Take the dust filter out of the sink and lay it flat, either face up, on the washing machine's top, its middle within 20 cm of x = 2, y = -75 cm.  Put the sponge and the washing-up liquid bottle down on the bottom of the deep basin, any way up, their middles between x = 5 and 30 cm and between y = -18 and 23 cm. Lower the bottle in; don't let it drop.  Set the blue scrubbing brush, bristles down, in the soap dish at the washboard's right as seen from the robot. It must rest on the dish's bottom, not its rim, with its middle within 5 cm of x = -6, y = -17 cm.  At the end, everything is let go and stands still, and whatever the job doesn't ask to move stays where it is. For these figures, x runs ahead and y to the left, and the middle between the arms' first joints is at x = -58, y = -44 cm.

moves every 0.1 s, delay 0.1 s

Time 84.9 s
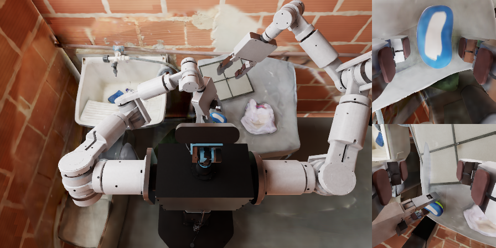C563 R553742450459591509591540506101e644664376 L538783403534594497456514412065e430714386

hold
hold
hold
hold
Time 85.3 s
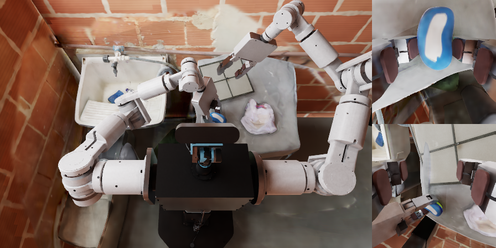C563 R553742450459591509591540506101e644664376 L538783403534594497456514412061e430714386

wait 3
L500494500
L500488500
L500485501e512501496
L500485501e514503495
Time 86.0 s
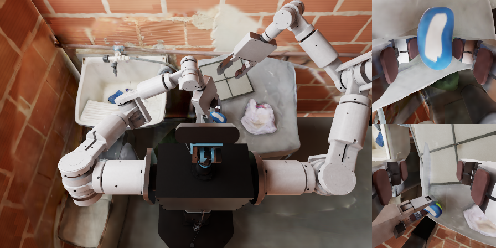C563 R553742450459591509591540506101e644664376 L537780404534594498455514412061e431713386

L503485497
L502485499
L501485500
L500488500
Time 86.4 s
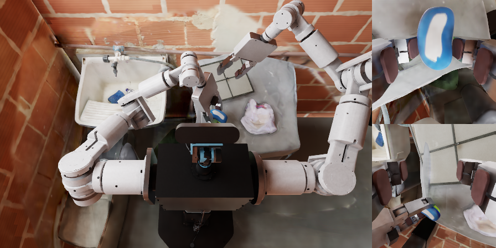C563 R553742450459591509591540506101e644664376 L538773403534594497455514412061e435712385

L500494500
Le505501498
Le505502498
hold
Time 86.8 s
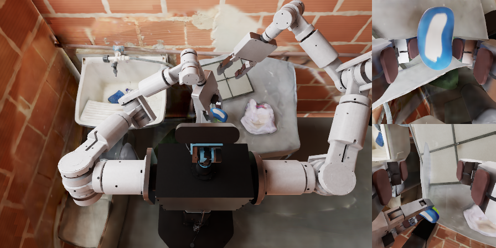C563 R553742450459591509591540506101e644664376 L538771403534594498456514412061e435711385

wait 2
L498500501e501499500
L494501503499496501500e499500500
L488501505497492502500e496502501
L481502508496489502500e493504501
